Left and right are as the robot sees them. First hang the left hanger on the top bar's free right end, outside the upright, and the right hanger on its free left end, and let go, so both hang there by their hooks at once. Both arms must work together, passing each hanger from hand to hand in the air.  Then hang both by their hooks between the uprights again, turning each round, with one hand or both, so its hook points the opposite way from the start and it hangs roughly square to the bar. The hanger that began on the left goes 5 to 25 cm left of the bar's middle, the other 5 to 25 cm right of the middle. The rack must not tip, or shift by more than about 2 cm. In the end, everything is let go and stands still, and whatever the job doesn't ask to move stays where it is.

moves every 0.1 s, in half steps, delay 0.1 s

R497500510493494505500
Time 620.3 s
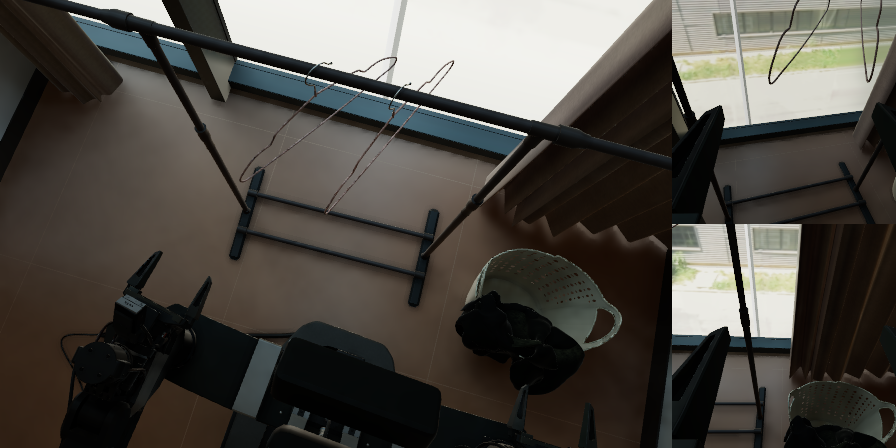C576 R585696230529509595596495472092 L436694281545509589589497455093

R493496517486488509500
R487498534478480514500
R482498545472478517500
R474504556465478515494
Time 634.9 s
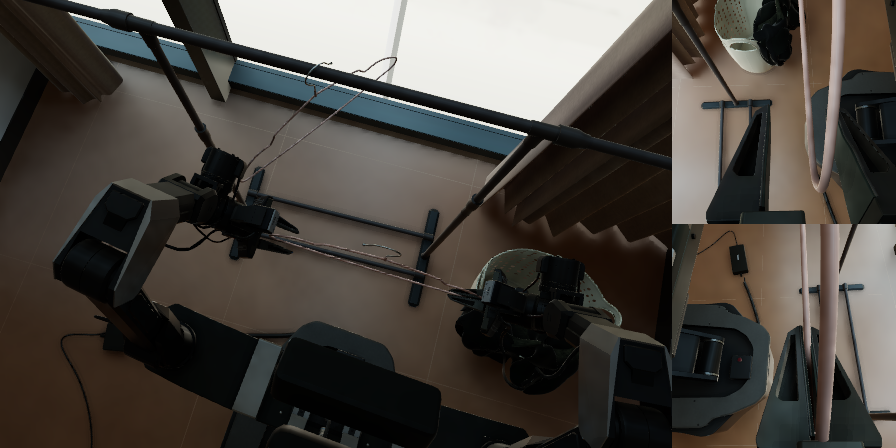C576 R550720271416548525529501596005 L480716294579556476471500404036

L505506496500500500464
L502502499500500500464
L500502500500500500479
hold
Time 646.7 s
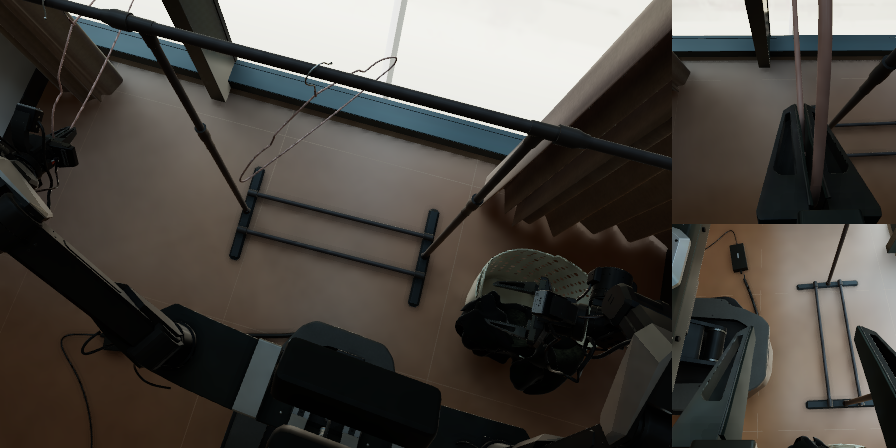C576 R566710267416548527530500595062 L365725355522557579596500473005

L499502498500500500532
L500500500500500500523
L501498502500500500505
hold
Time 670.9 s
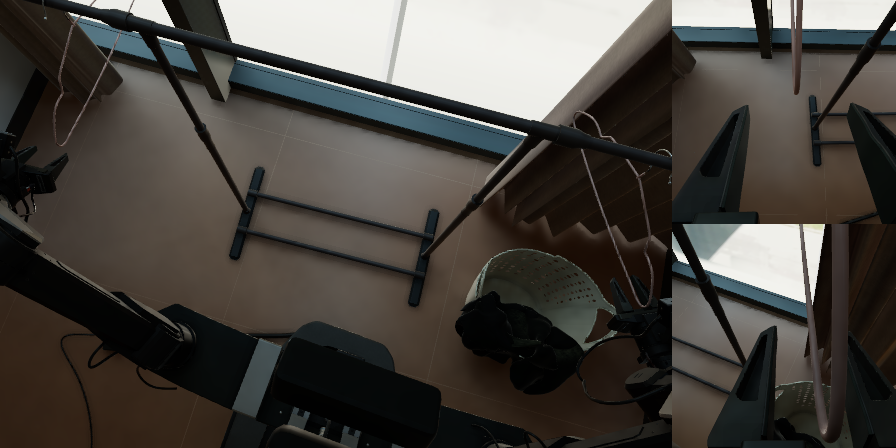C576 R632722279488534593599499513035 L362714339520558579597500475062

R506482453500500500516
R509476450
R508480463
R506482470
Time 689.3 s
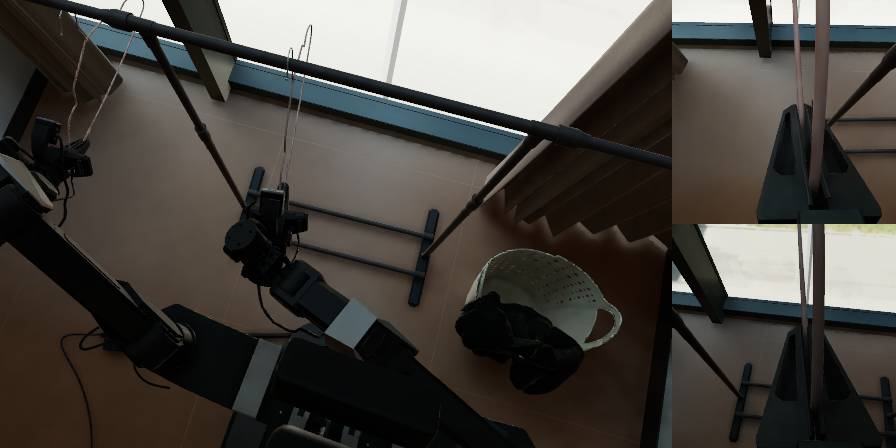C576 R474719324512536593599501486005 L365738355520559578597500475005

R499508496
R499506496
R499504496
R499504496
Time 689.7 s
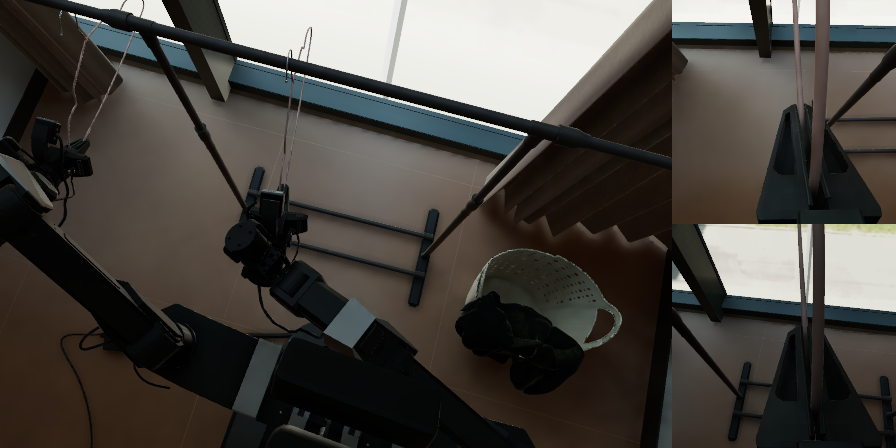C576 R473721323512536593599501486005 L365738355520559578597500475005

hold
hold
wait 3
R500500500499500498532
R500500500499500498532
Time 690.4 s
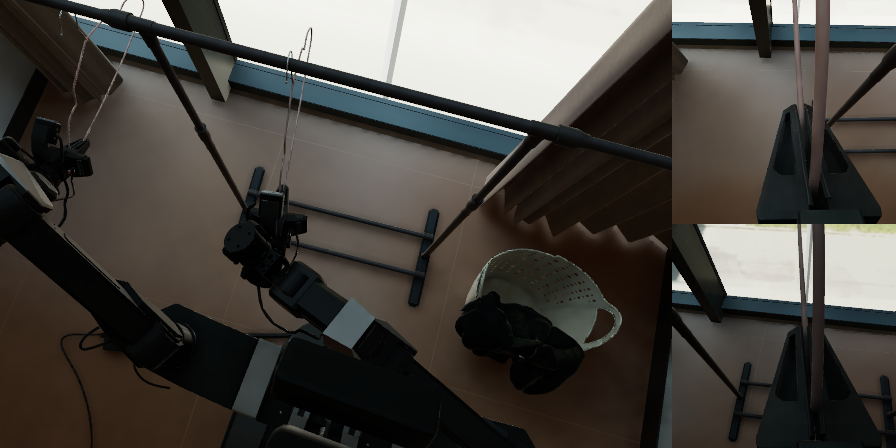C576 R473721323513536593599501486008 L365738355520559578597500475005

R500500500499500498523
R500502500499500498505
hold
hold
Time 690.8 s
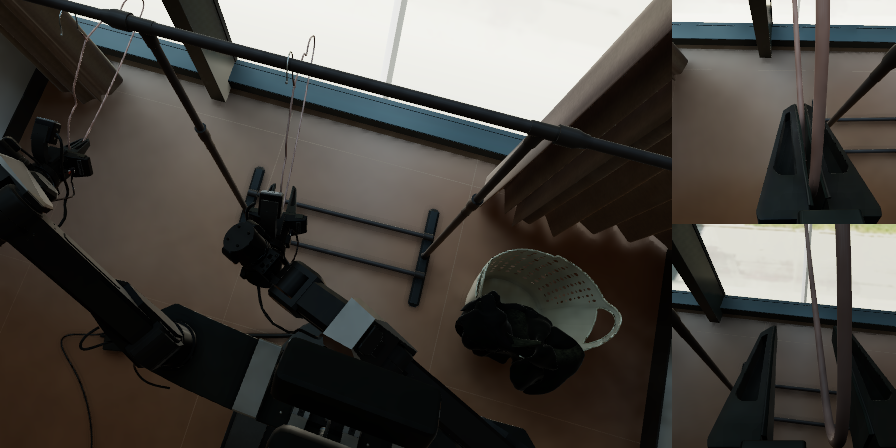C576 R473721323513536592599500486035 L365738355520559578597500475005

hold
R499494485500500500527 L509502484494498502496
R495486470500500500527 L516502469488496502496
R490476448500500500516 L527502450482494502496
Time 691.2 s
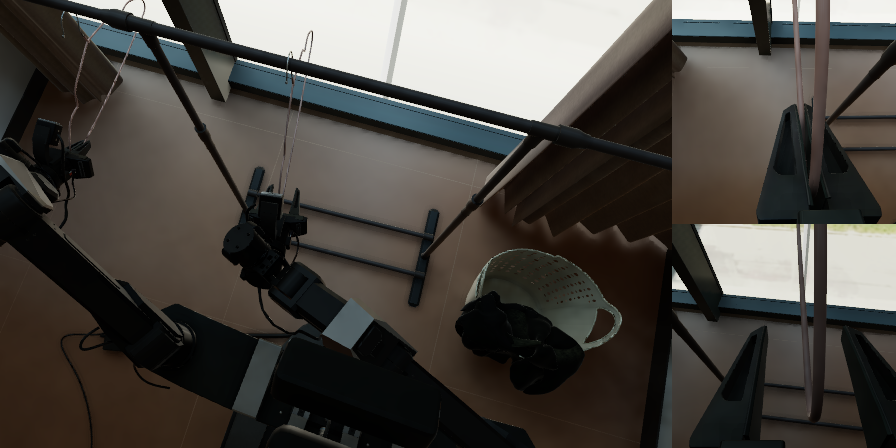C576 R474722323514536592599500485046 L366738354520559578597500475005

R488462436 L532498442481492505496
R488460432 L536498436479492506496
R491460433 L538498435479492506496
R505464443499498503500 L541498436479494506496
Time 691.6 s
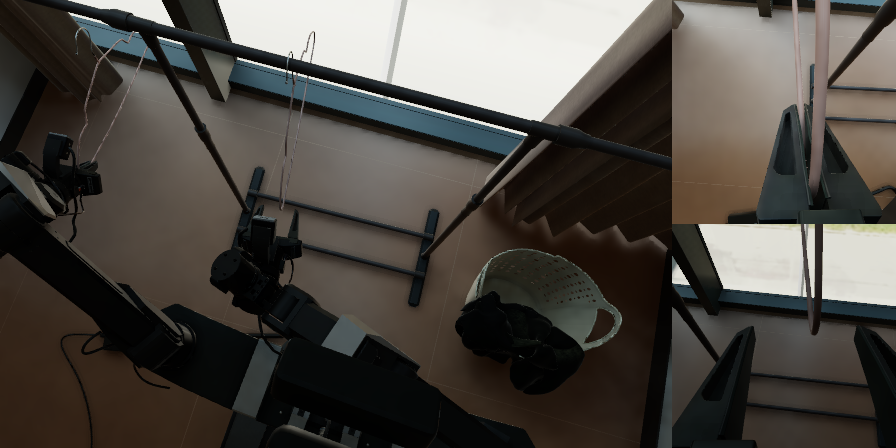C576 R471718310514536592599499485062 L371739341512572569598500483005

R518468451 L540500434478494504496
R545472465494500500500 L540500434479494506497
R563474473492500501500 L541500436479494506496
R574474480490500502506 L543500438479494506496
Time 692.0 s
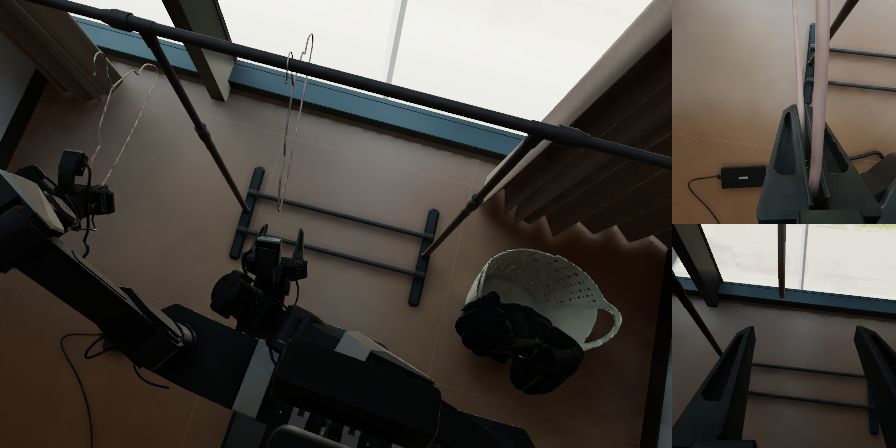C576 R476714300514539591599498486062 L377740328506582557599501488005

R577476483490500502506 L543500438479494506496
R577476483492500503505 L546502439479496506496
R574478482493498505500 L546502439479496506496
R576480481491498503500 L549504442481496505496
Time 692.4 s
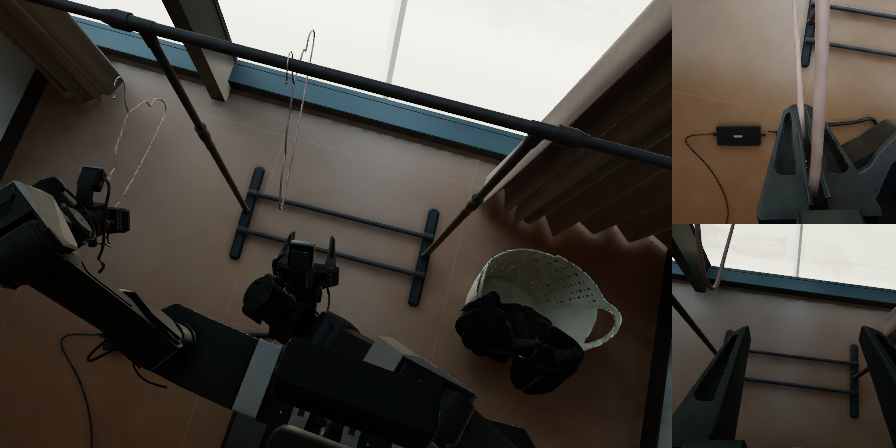C576 R488712297514544589599496487067 L384741317501589546600503492005

R577480483491498503500 L552504443481498505496
R577480483493498505505 L556504444481500505496
R576480481495498504500 L557504447481502505496
R576482481494498502500 L561506452482504504496
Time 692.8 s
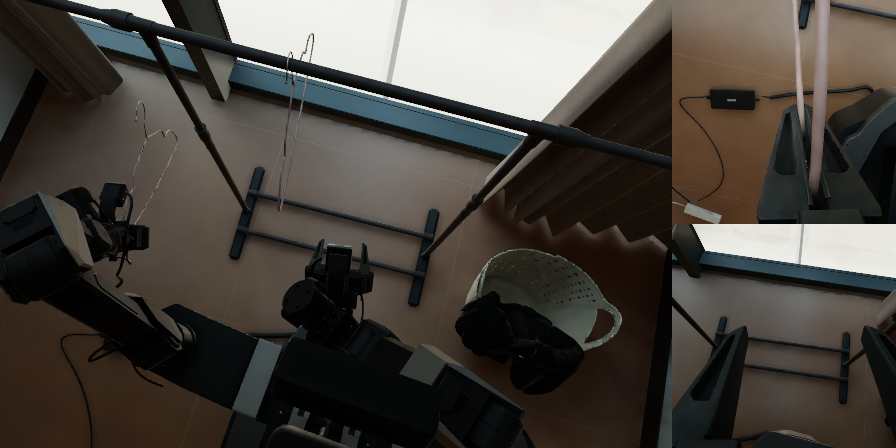C576 R504710292511551585599497489071 L394743304496595531600506495005

R576482481492498503500 L563506456482506504496
R576484481493498505500 L566506459484508504496
R575484479495498504500 L568506465486510503496
R575484479495498504505 L569508468488514502496
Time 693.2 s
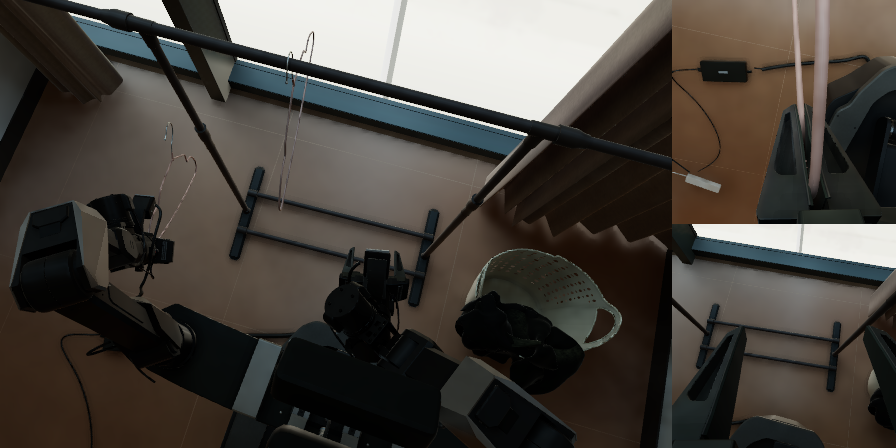C576 R517709288509555583600497491073 L406744296494598520599508493005

R575484479495498504505 L570508470490516502496
R575484479498498505505 L573508472490518502496
R575486479498498505500 L573508473492520503496
R577488477 L573508478494520502496
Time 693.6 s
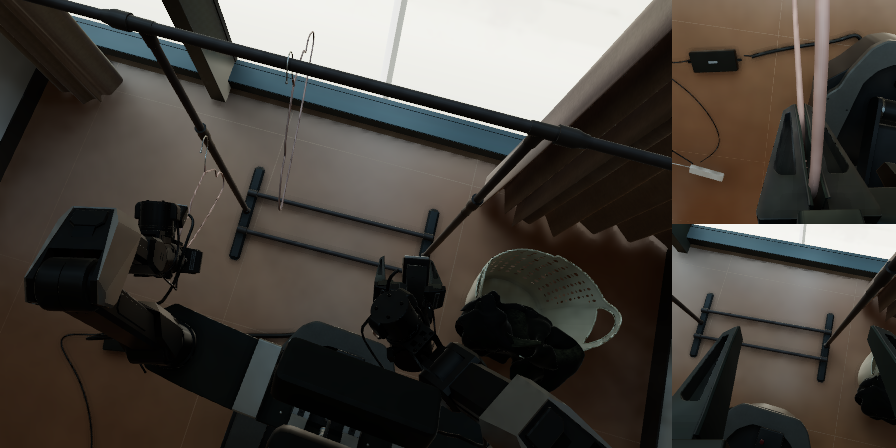C576 R531707284506559581600498494078 L420746291495599514599508485005

R577488477499500504500 L570508477496520501496
R575490477 L571508479499520503496
R575488477499500504500 L572508480501520502496
R575488477499500504506 L574506482503522501496
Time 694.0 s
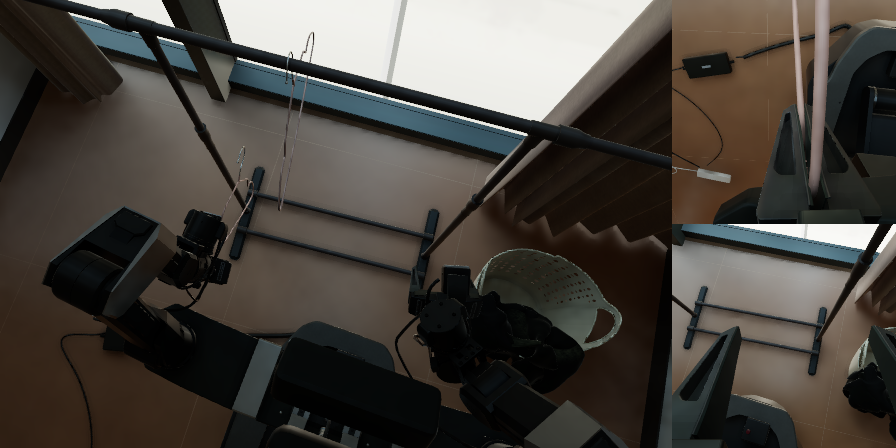C576 R543707281504560580600499495079 L432747288495599514597508476005

R577488477501502504506 L574506486504520501496
R576490475503502503506 L574506488508518499496
R575490473 L574506488511516500496
R575490471 L576504492512514498496
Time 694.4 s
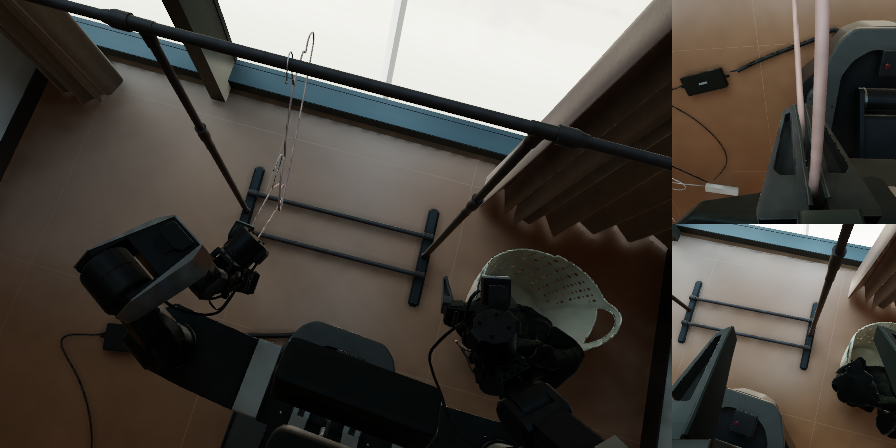C576 R559706275503561579600501496086 L448748285498598518594508466005

R575490471505506502500 L577502495513514495496
R575490471504508501500 L577502500515510495496
R574492469504506501500 L578500504517508494496
R572492470506506500506 L577498508519506493497
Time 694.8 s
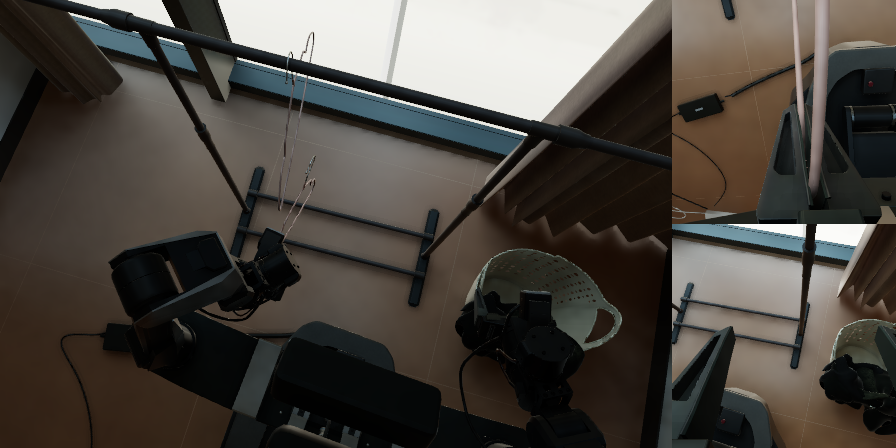C576 R572705270503560580600501495086 L462748284503596528592508461005

R572494465506510498506 L576498511519504493497
R561494469506510498500 L576496515521504493496
R551494475506508498500 L576494517520502491496
R529498485 L575494520520500491496
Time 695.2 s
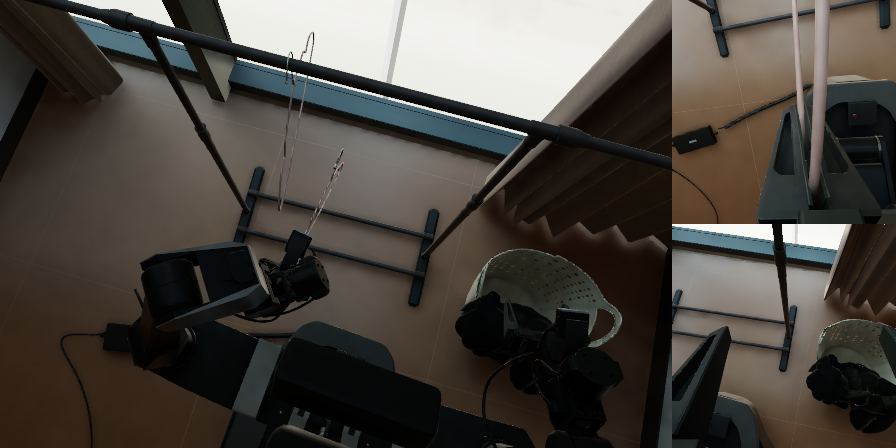C576 R583704265507558581600501491092 L475747287508592539591509460005

R512500493 L574492522520500491496
L572492523520500491496
L571490525519498489496
L572488527521496488496
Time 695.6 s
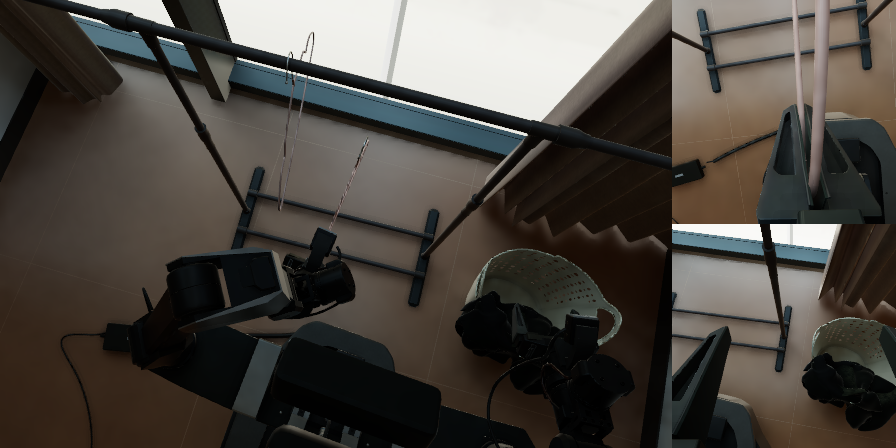C576 R587704263509557581599500489092 L490744292514584552592507463005

L570488530521496488496
L570488528519496489496
L568488531520496491496
L568486531519496489496
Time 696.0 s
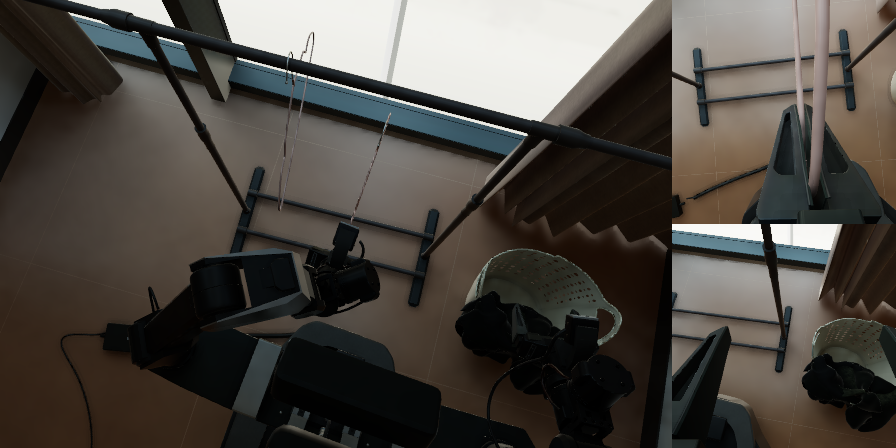C576 R587704263509557582599500489092 L503741299519575564594505467005

L568486531519496489496
L567486531519496489496
L568488531517496489497
L560488536514496493496
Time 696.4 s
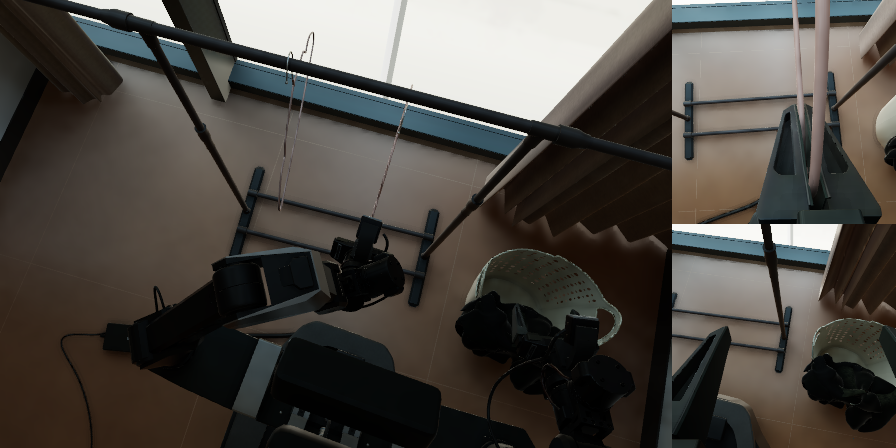C576 R587704263509557582599500489092 L516738305522564574595501470005

L553488540512498493496
L538482552509498495496
L525476563503496497496
L517464560
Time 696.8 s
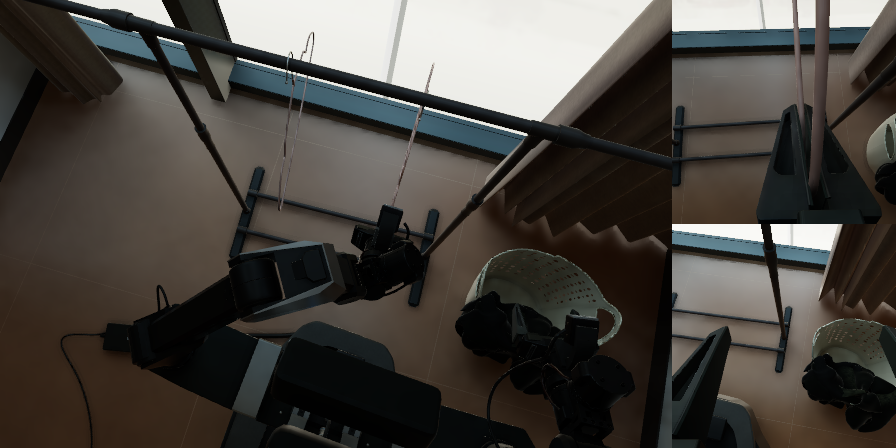C576 R587704263509557582599500489092 L525735313524558578596500470005

L514454550
L509464531
L507462519
L504464511
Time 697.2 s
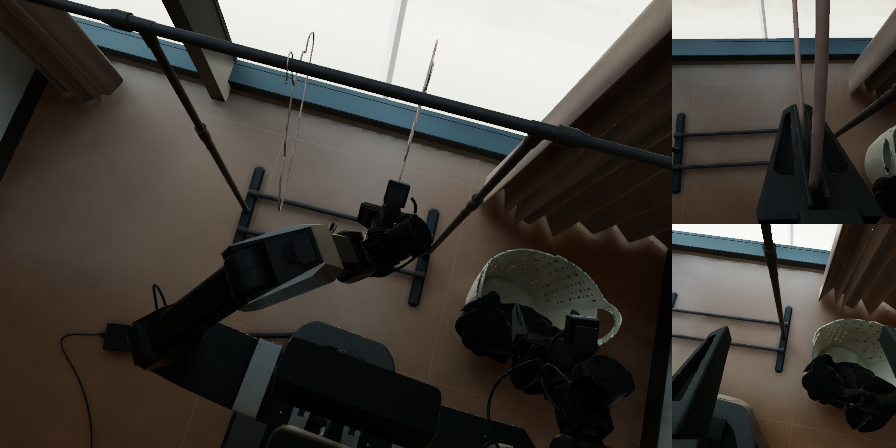C576 R587704263509557582599500489092 L527729322523558578596499472005

L504460511
L504464511
L501476508
L499480504
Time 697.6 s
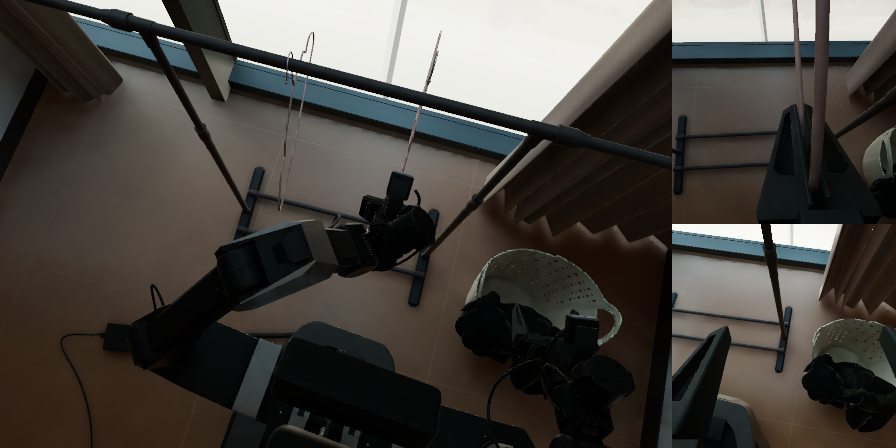C576 R587704263509557582599500489092 L528723323524558578596499472005

L498482501
L500478500
L500478500
L502478499
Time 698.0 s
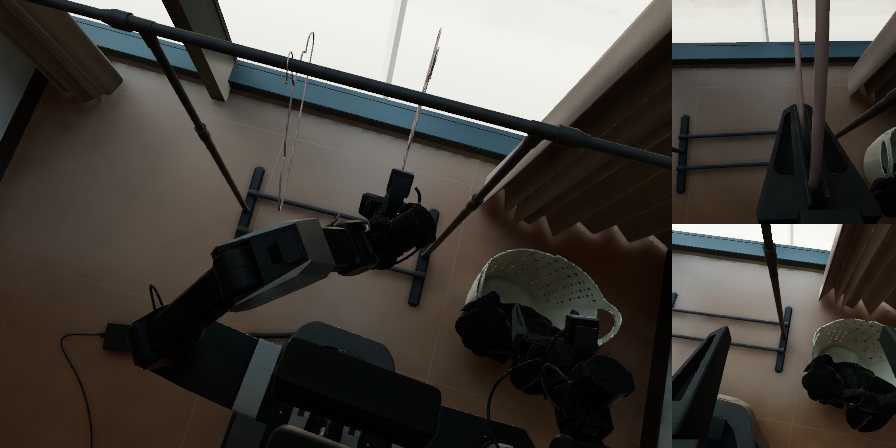C576 R587704263509557582599500489092 L528721323523559578596500472005

L502482499
L502488499
L502492499
L500494500
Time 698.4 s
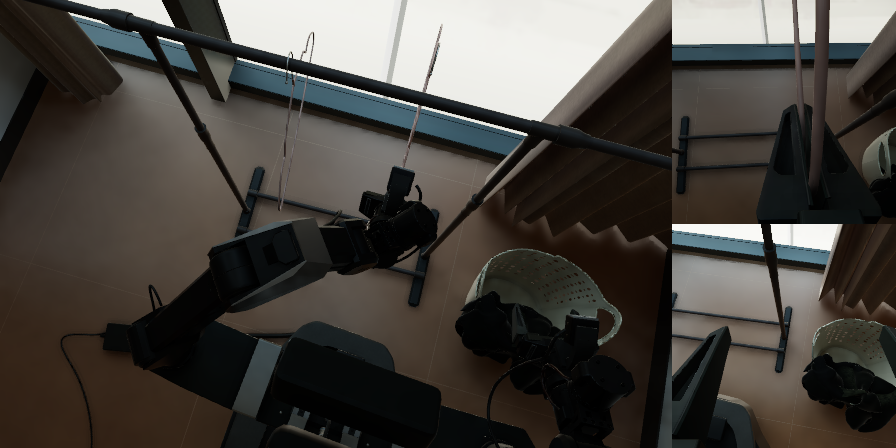C576 R587704263509557582599500489092 L528719323523558578596499472005

L500494500
L500496500
hold
hold
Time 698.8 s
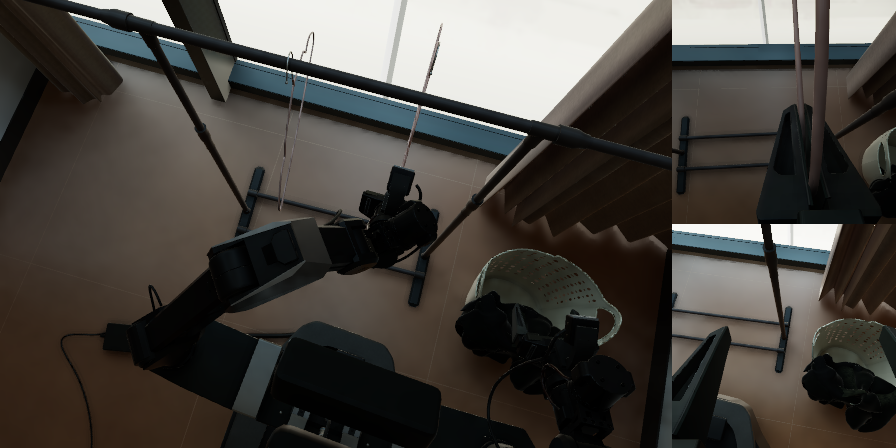C576 R587704263509557582599500489092 L528718323523558578596499472005

hold
L498490490
L494480479
L493472462
L491472452
L488490449
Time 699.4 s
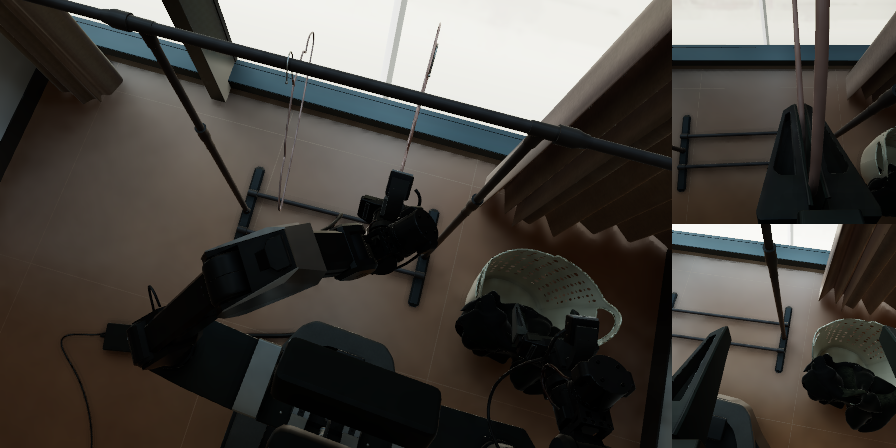C576 R587704263509557582599500489092 L527715319523558578596499473005

L488506449
L486524456
L492528467
L494524477
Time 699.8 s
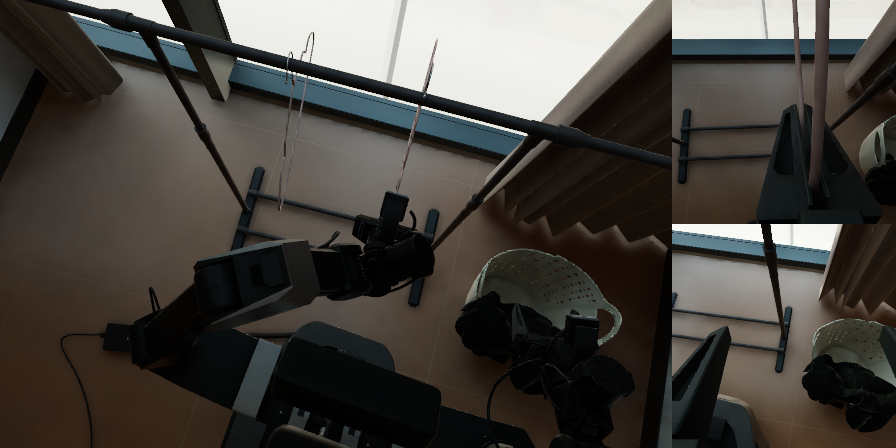C576 R587704263509557582599500489092 L524716311523558578596499472005

L496522482
L497524486
L498522490
L498524490
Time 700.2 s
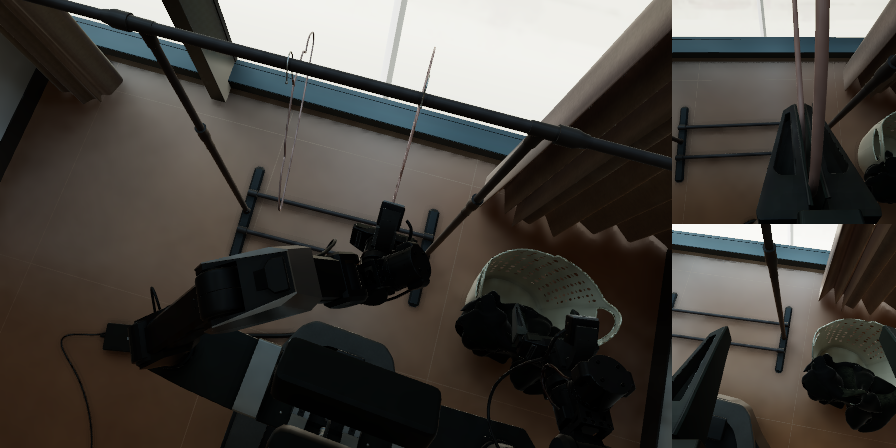C576 R587704263509557582599500489092 L524718308524558578596498472005

L499518492
L500518494
L498518494
L498520494
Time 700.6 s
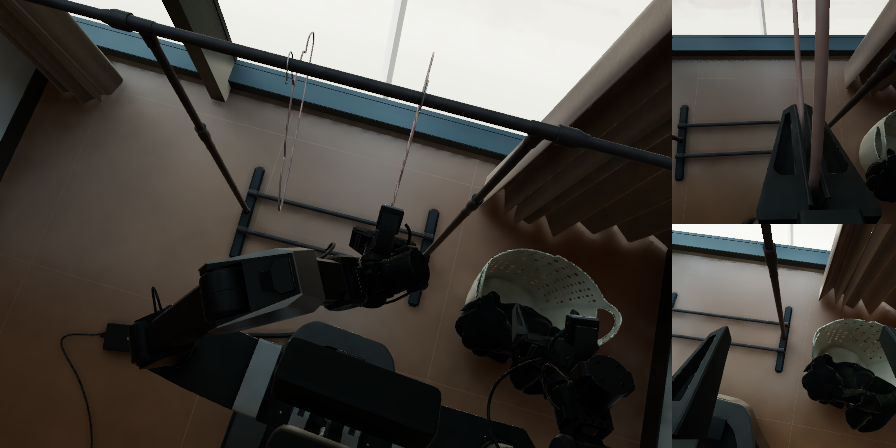C576 R587704263509557582599500489092 L523721308524558578596498472005

L499514496
L501510496
L501506497
L501506497
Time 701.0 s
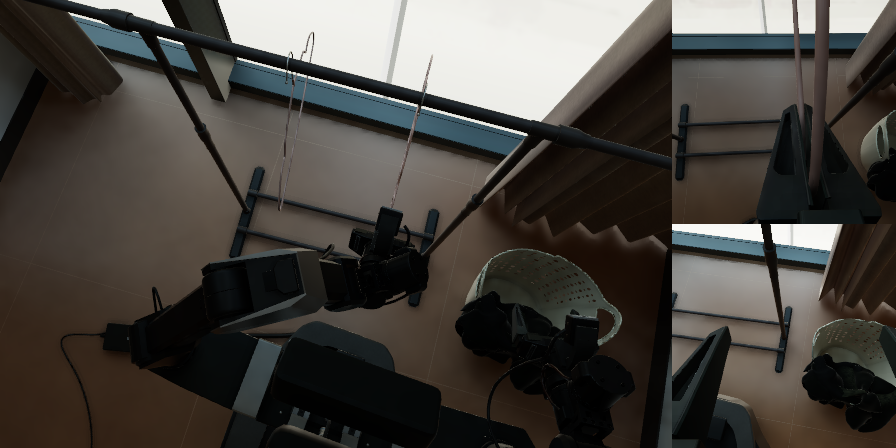C576 R587704263509557582599500489092 L523722307523558578596499472005

L501506497
L501506497
L501504497
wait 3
L500500500501502502532
L499500498501502502532
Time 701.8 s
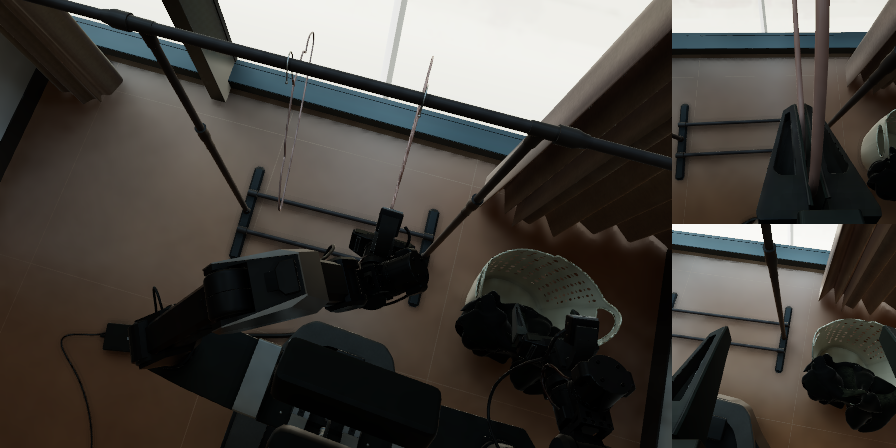C576 R587704263509557582599500489092 L523723307523558578596499472008

L499502498500500500523
L497502499498500501505
hold
hold
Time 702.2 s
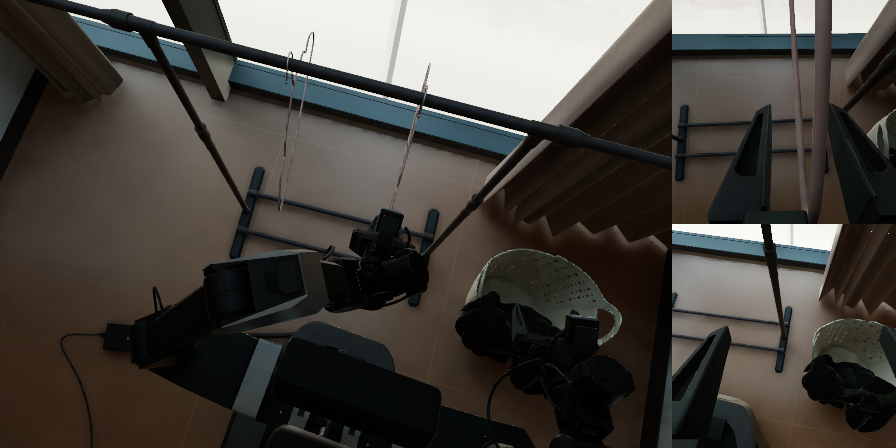C576 R587704263509557582599500489092 L523723307524558578596499472035

hold
L497492491500500500534
L494484477500500500534
L490470461500500500526
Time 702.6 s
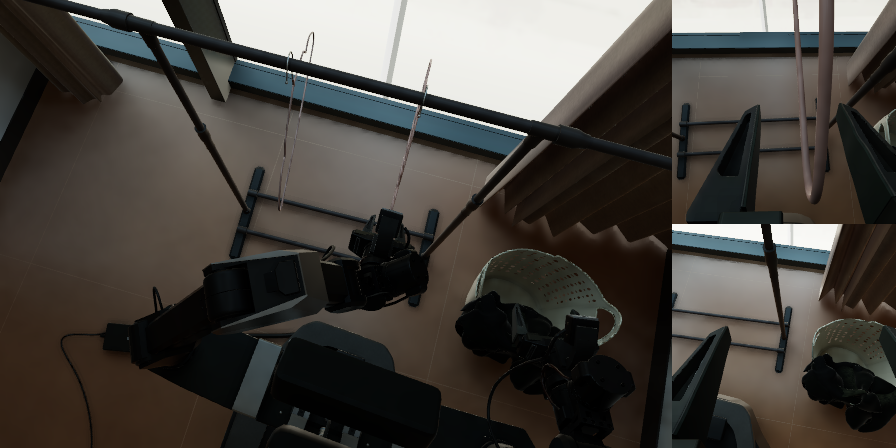C576 R587704263509557582599500489092 L523723306523558578596500472057

L489460451500502500509
L490454448501502497510
L490452448501502497507
L487454447499502498510
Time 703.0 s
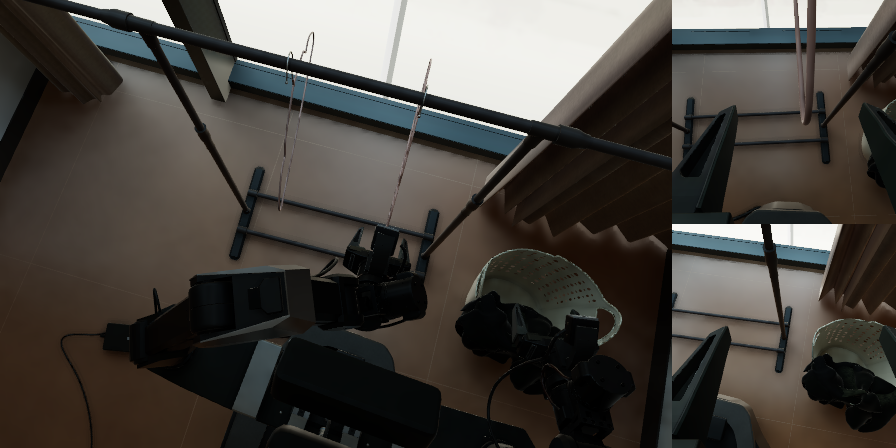C576 R587704263509557582599500489092 L520717297522558578596500472078

L487454447499502498507
L490454448501502497510
L490454448501502497507
L491462457
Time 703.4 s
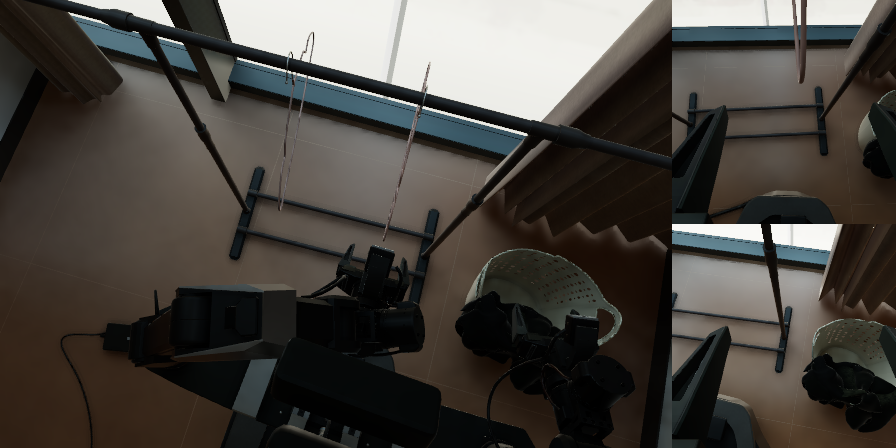C576 R587704263509557582599500489092 L517709287523558578596500472090

L493468464
L498480482
L500490494
L500496500
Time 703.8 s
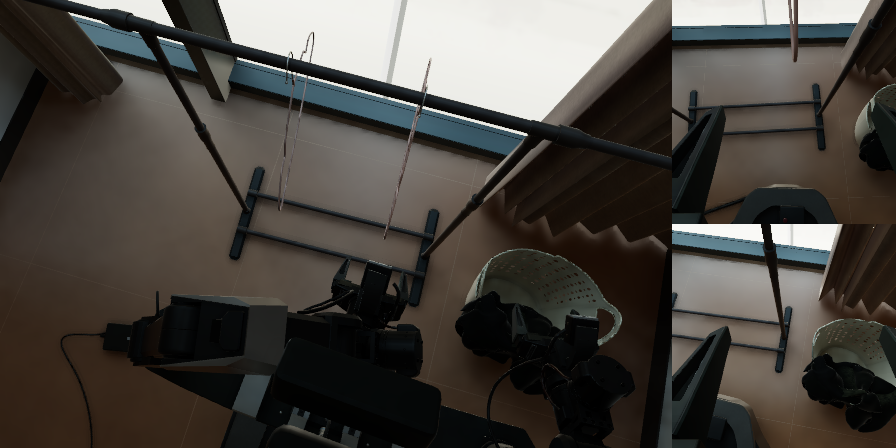C576 R587704263509557582599500489092 L516705282523558578596500471092

hold
hold
hold
hold
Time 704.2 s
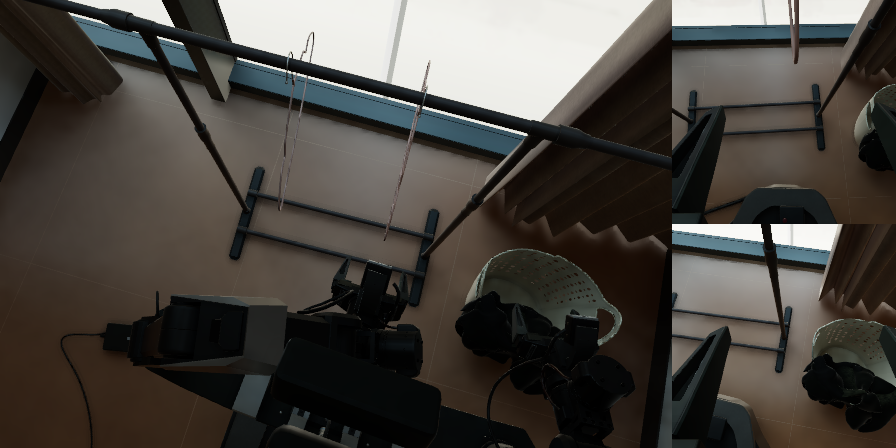C576 R587704263509557582599500489092 L516705282524558578596500471092

hold
hold
hold
hold
